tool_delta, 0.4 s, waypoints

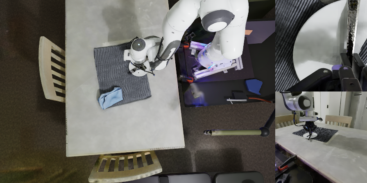R 14 1327 443, 1 100 2, 65 0 -76, 9. Camera 1354, 1 98 20, 100 -1 0

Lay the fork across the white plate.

R501502486499500500527
